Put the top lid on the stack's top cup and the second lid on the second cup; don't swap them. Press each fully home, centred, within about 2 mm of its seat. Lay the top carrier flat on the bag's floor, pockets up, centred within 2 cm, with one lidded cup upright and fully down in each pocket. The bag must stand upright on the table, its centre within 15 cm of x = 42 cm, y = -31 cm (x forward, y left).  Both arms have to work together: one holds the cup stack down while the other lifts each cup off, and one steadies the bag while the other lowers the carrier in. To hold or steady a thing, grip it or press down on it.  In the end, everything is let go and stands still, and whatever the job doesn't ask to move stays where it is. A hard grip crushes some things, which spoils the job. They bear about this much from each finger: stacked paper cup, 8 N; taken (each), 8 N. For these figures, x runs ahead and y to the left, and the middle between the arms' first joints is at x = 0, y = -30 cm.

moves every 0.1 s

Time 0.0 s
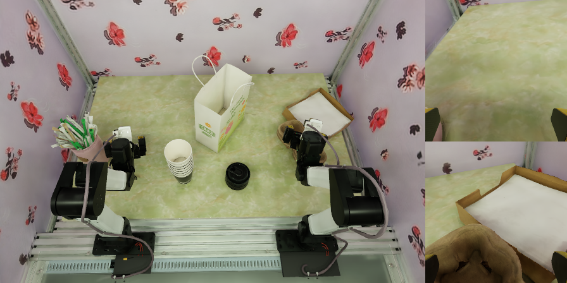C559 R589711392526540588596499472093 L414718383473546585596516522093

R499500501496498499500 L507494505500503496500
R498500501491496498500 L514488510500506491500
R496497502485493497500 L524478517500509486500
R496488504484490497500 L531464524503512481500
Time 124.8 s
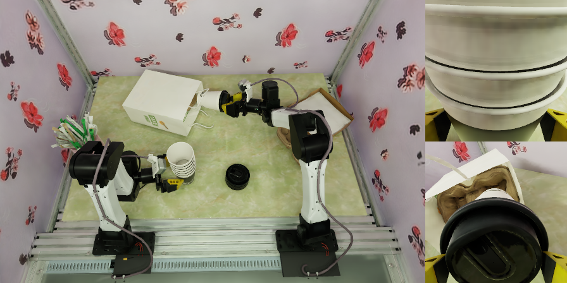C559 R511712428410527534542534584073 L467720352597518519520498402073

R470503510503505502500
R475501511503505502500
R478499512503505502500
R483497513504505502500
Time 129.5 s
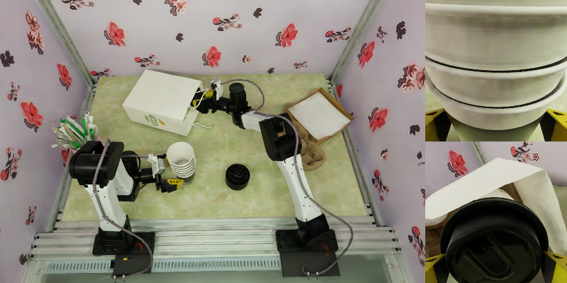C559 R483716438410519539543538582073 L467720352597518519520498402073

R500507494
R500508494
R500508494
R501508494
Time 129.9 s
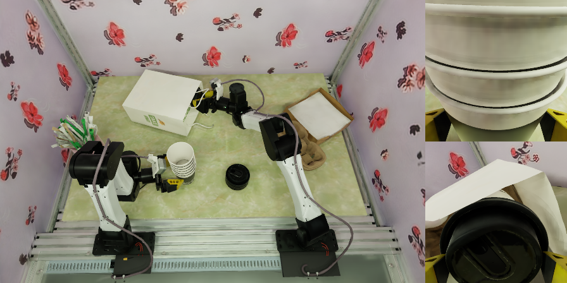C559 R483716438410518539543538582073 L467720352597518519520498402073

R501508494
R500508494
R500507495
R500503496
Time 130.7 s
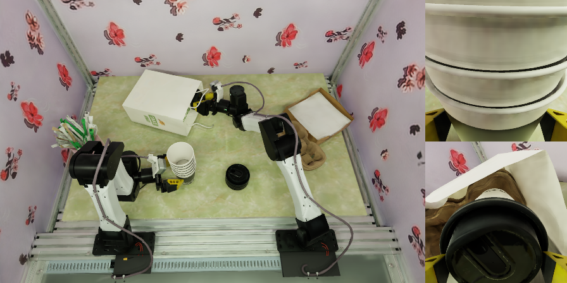C559 R484718436409518538542539582073 L467720352597518519520498402073

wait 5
R499501501
R498502502499501500500
R496502503
R494502504
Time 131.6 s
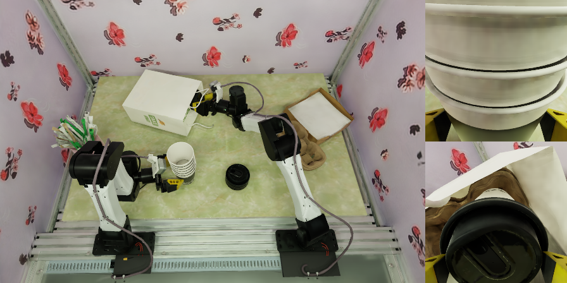C559 R483719436409518537541539582073 L467720352597518519520498402073

R493502505
R492500507
R492496509
R492496509
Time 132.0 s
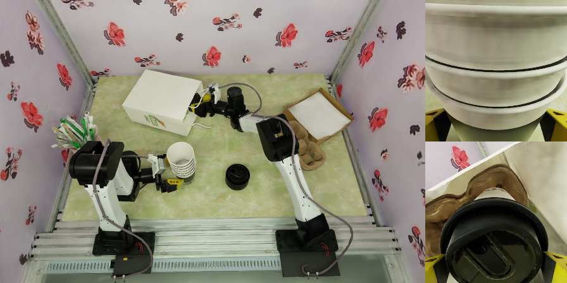C559 R481720435408518536540540582073 L467720352597518519520498402073

R493496509
R494496509501502499500
R496496509
R498497509
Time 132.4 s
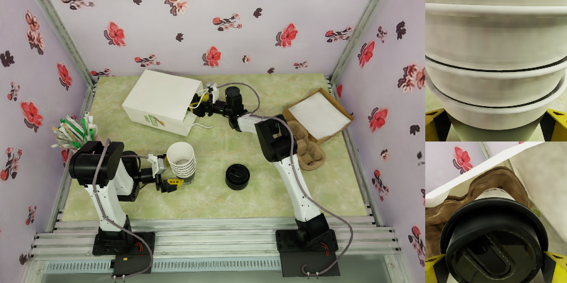C559 R479720435408517535539539583073 L467720352597518519520498402073

R499498508
R500498508500503499500
R500498508500503499500
R500499507
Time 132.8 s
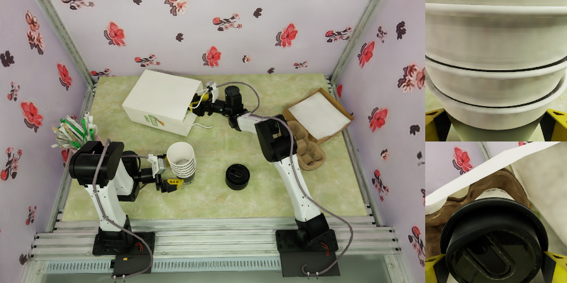C559 R479719436408517535539539583073 L467720352597518519520498402073

R500500506
R500501504
R500501501
hold
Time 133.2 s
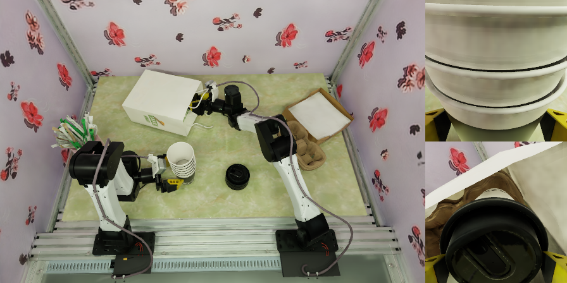C559 R479719437409518537541539582073 L467720352597518519520498402073

hold
hold
R501497501500501501500
R501494502500503503500
R501494502499503503500
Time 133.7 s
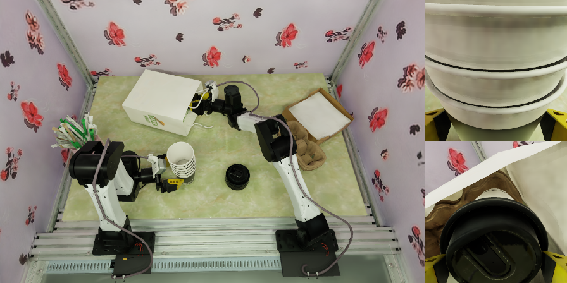C559 R479719438409518538542540582073 L467720352597518519520498402073

R500494500499503504500
R500495498499502504500
R500496497499501503500
R501497496
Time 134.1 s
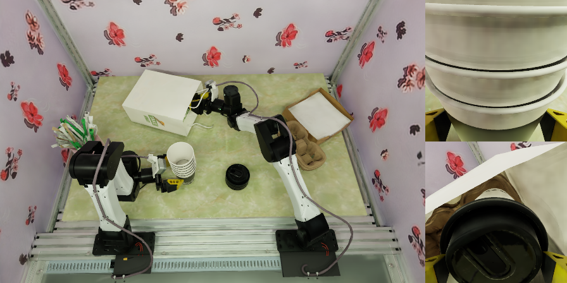C559 R478719438410518539543541580073 L467720352597518519520498402073

R502498496
R502498497
R502496497
R500496498
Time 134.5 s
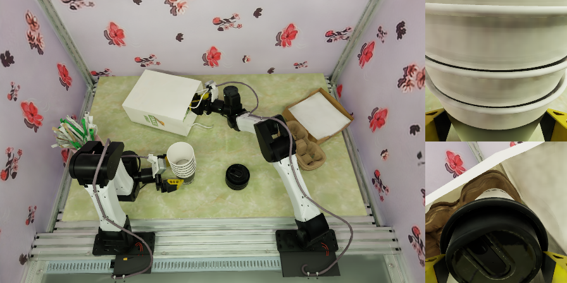C559 R478720438410518539543542580073 L467720352597518519520498402073

R499497499500501502500
R497496500
R495497501
R494496502
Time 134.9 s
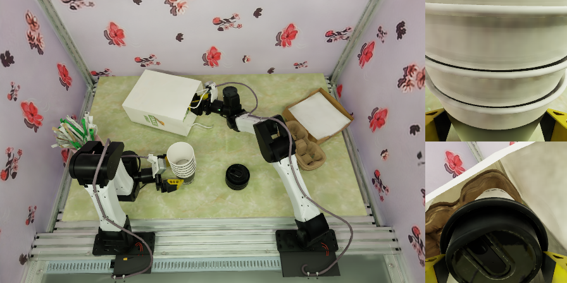C559 R478720438410518540544542579073 L467720352597518519520498402073

R493496503
R493495504
R493495504501500502500
R495496503
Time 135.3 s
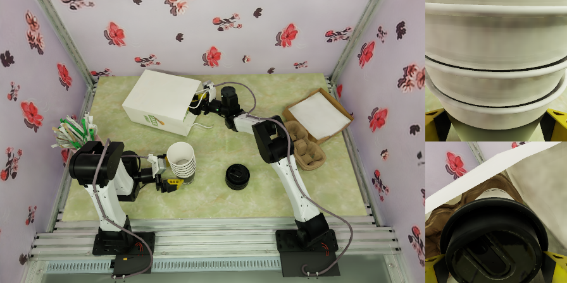C559 R476719438410517540543542580073 L467720352597518519520498402073

R497497503
R499498503
R500497503
R500497503
R500497503
R500498502
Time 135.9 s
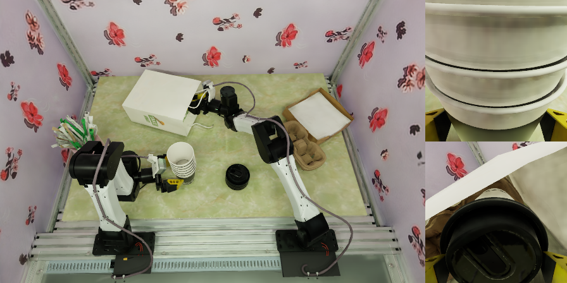C559 R475719438410517540543542580073 L467720352597518519520498402073

R500498502
hold
hold
hold
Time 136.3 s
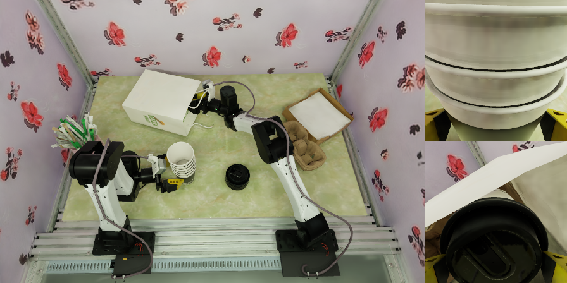C559 R475719439410516540543542580073 L467720352597518519520498402073

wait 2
R501501500
R501502500
R501503500
R501503500
R501503500500500500514
R501501500501500500508
hold
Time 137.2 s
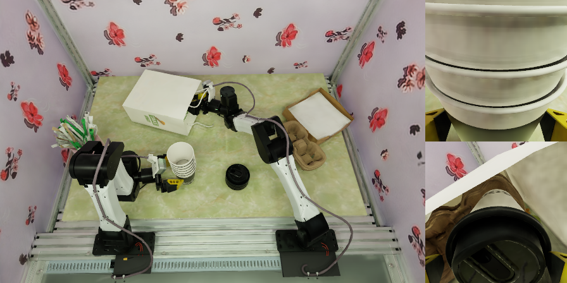C559 R475720439410516540543542580083 L467720352597518519520498402073

hold
hold
hold
hold
hold
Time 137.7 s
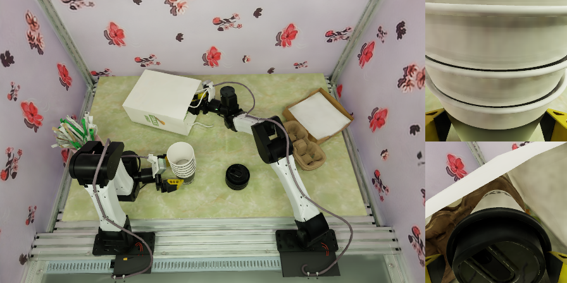C559 R475719439410516540543542580082 L467720352597518519520498402073

hold
R504501499
R507501497
R510501496
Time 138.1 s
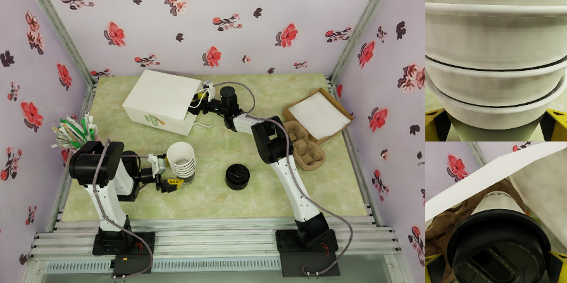C559 R475720438410515540543542580082 L467720352597518519520498402073

R510501493
R511497494
R511497495
R511496495497499499500
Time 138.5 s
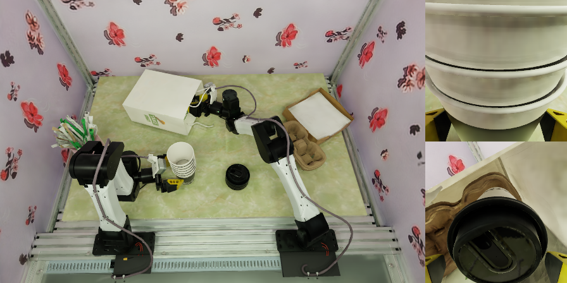C559 R477721437410513541543540581082 L467720352597518519520498402073

R512494494496499499500
R510493493496499499500
R508490494497498499500
R504486494497498499500
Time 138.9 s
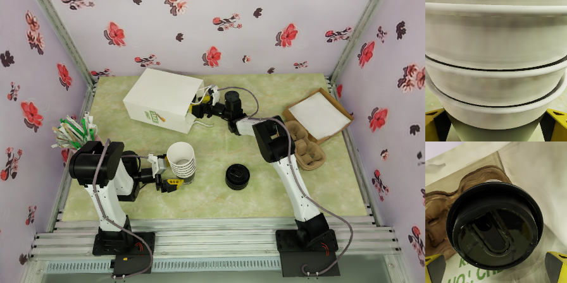C559 R480723437410515542544541580082 L467720352597518519520498402073

R502485494498497499500
R502485494498497500500
R502485494498497500500
R501486495498498500500
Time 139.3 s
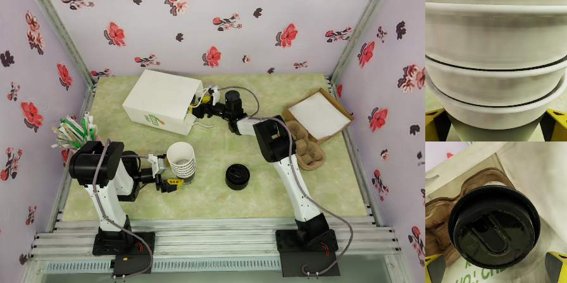C559 R480721436410515541543541580082 L467720352597518519520498402073

R501489497
R501493499
R501496500
hold
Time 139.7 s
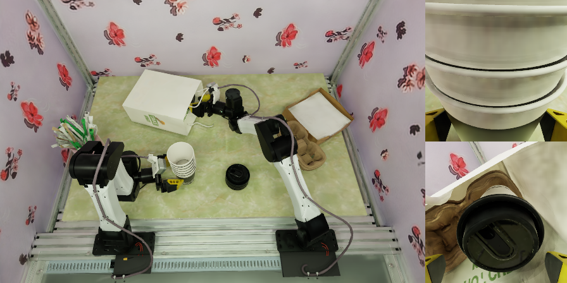C559 R480719436410516540542542580082 L467720352597518519520498402073

hold
R500498501
R500498501
R500498501
R500498501501500500495
R500498502501500500495
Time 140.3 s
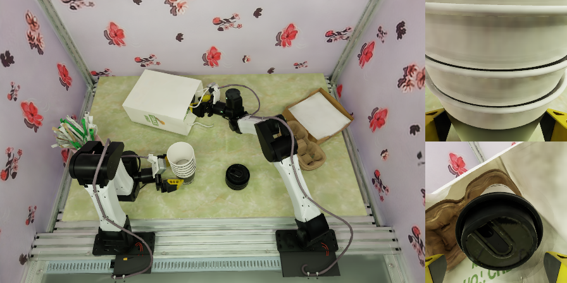C559 R480720436410516540543543580078 L467720352597518519520498402073

R501498503501500500492
R501499503501500500492
R500499503501500500492
R500499503501500500492
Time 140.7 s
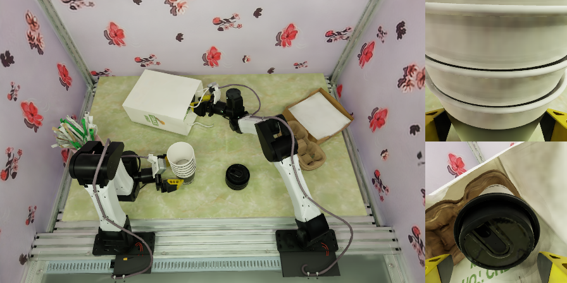C559 R481720436410516540543543580067 L467720352597518519520498402073

R499499503501500500492
R499499503501500500492
R498499503501500500492
R497499503501500500492
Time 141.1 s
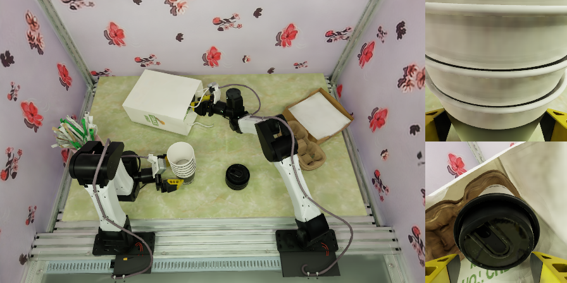C559 R480719436410516540543543580056 L467720352597518519520498402073

R495500504501500500494
R494502504
R493506503
R492511502
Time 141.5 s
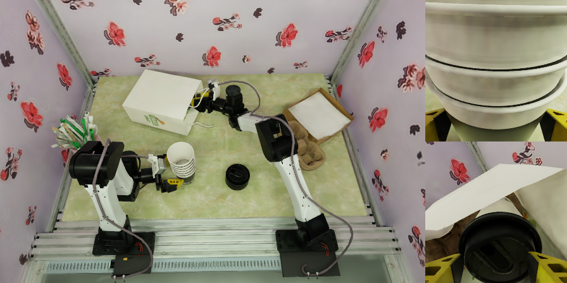C559 R480715438410514540542541581052 L467720352597518519520498402073

R492516501
R492519502497500498500
R493523502497500498500
R492526501496500498500
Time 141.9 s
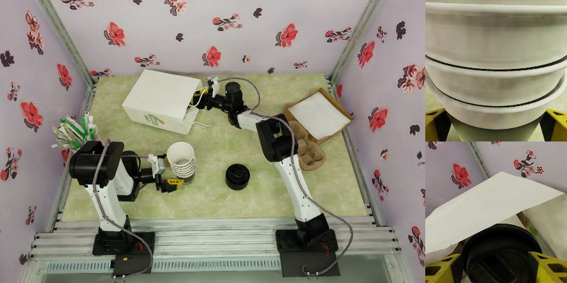C559 R479712439409512541542540582052 L467720352597518519520498402073

R492530500496500498500
R491533500495500498500
R492533499495500498500
R492531498496500498500
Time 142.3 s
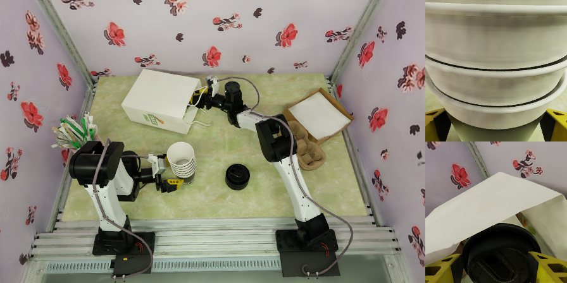C559 R479712440409513541542540581052 L467720352597518519520498402073

R493530497496500498500
R493528497496500498500
R493528497496500498500
R493528497496500498500
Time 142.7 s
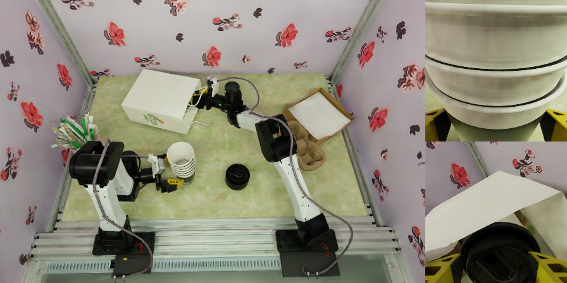C559 R478714440409513540542540581052 L467720352597518519520498402073

R493526497496500498500
R494519496497500498500
R497508498
R500498501
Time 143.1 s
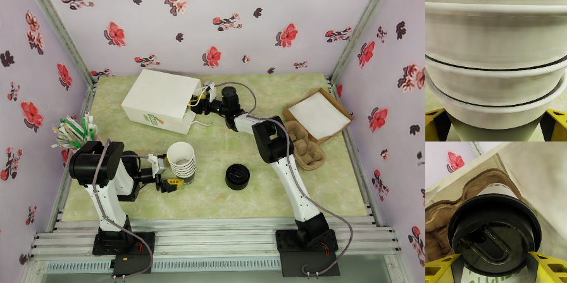C559 R476721438409516538542543580052 L467720352597518519520498402073

R502496503
R502496503
R502496503
R502496502
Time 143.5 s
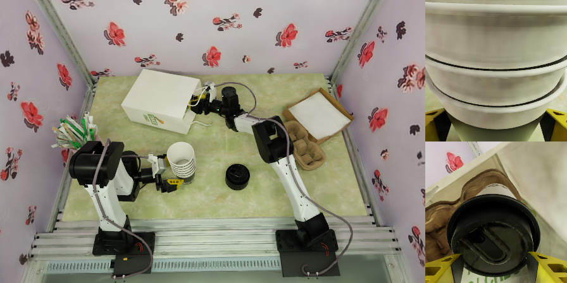C559 R476721439409517539542543580052 L467720352597518519520498402073

R501496502
R502496502
R501496501
R501498501
R501498501
R502497501502502500500
R502496501503502499500
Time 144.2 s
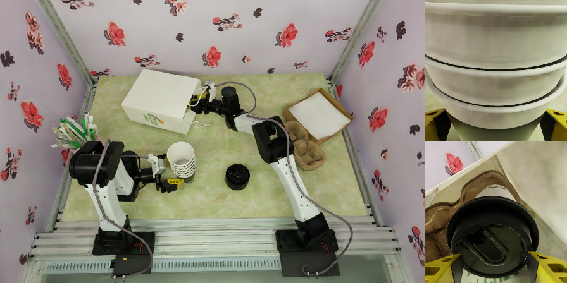C559 R476721439410516540543542580052 L467720352597518519520498402073

R502496500504503499500
R502496498505503498500
R502495496505502498500
R501494493505502498500
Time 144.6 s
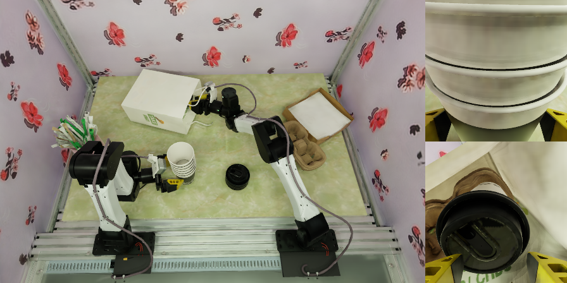C559 R477722440411518543546541579052 L467720352597518519520498402073

R499489492506501499500
R498485492505500500500
R496483492505499500530
R496483492505499501530
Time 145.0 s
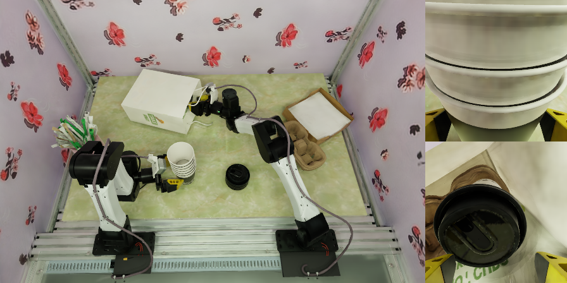C559 R478723439412519544548539578073 L467720352597518519520498402073

R496484492504499501516
R496487492504499501500
R495486492504499501500
R495486494504499501500
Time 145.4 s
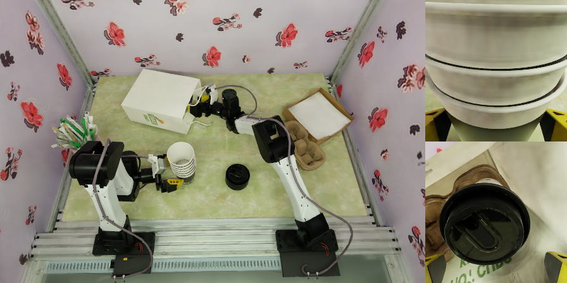C559 R478723438412519544548539579081 L467720352597518519520498402073

R495488497504499501500
R496492501
R497497504
R495500505
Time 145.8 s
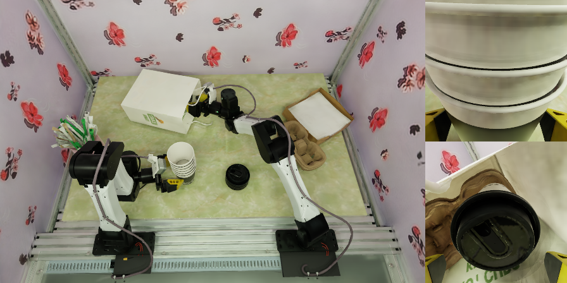C559 R477720437412518544547537580081 L467720352597518519520498402073

R493500506
R491500507500500500500
R491504507
R492512506
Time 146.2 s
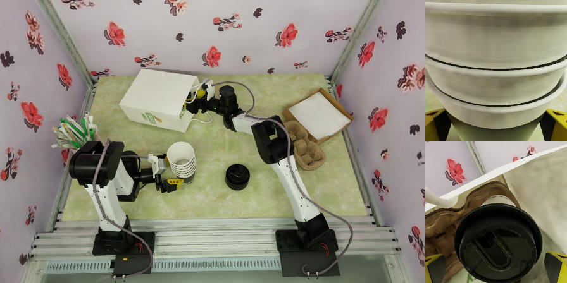C559 R474714438411513545546534582081 L467720352597518519520498402073

R493520505496500498500
R494525505495500497500
R495529504495500497500
R497533503494500497500
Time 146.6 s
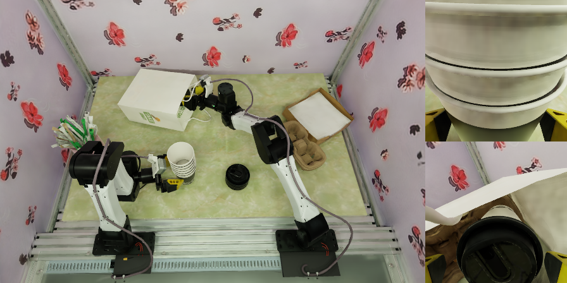C559 R473710439411511545546533583081 L467720352597518519520498402073

R499537503493500496500
R499538502493500496500
R499537502493500496500
R499536502493500497500
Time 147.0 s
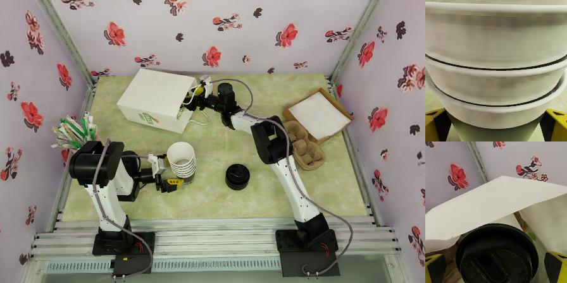C559 R473712439411512545546533583081 L467720352597518519520498402073

R500534502493500497500
R500526501494500497500
R500513500497500499500
hold
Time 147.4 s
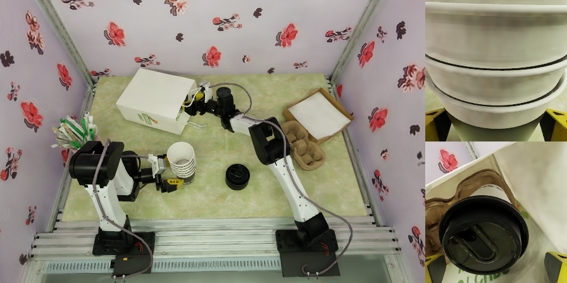C559 R472721440412518544547537580081 L467720352597518519520498402073

R500494501
R500495501
R500496501
R500496501
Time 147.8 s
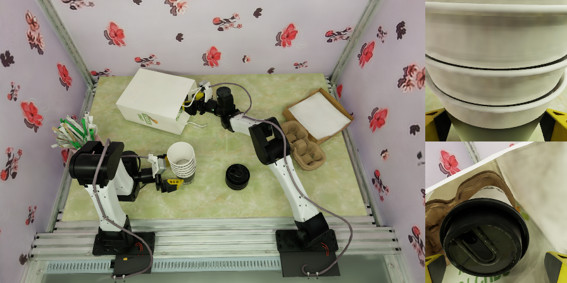C559 R472720440412518544547536580081 L467720352597518519520498402073

R500497500
R500497500
R500497500
R500498500
R500498500
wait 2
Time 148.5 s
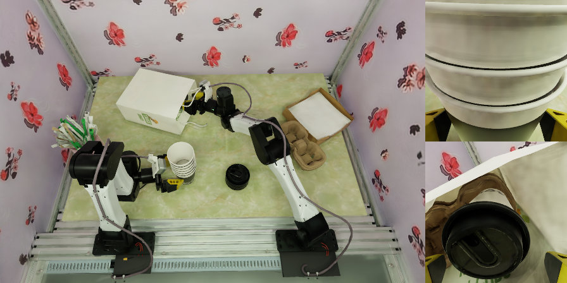C559 R472719440412516544547536581081 L467720352597518519520498402073

hold
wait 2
R504500498
R509499497
R518498494
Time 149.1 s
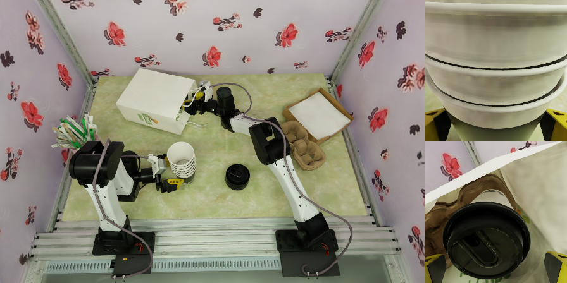C559 R473721439412516544547536581081 L467720352597518519520498402073

R526496491
R536485488
R543472487
R534469491503499501500
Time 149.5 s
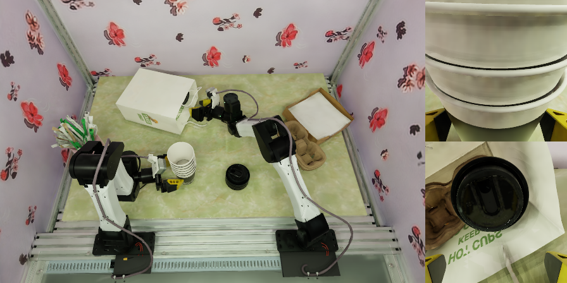C559 R482726435413521545549539578081 L467720352597518519520498402073

R534463489505498502500
R533462484506497502500
R529466482505496501500
R526462477505496499500
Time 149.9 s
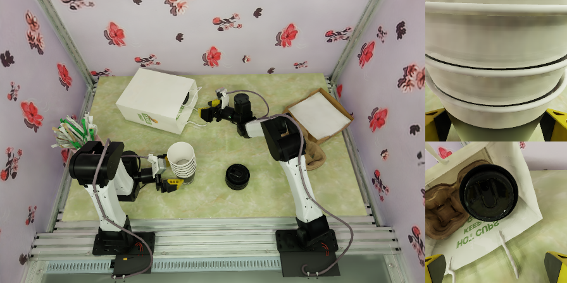C559 R491722432413521545550540577081 L467720352597518519520498402073

R523458471505496496500
R519460468504496495500
R512454459503495492511
R507456449500495488511
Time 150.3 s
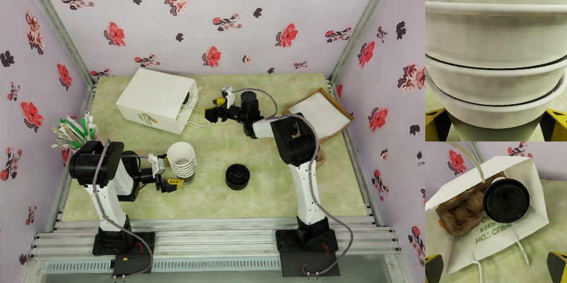C559 R495710423414523545550535579088 L467720352597518519520498402073

R503460437497495484507
R499461432497496482500
R496471436496496482500
R499485443495498482500
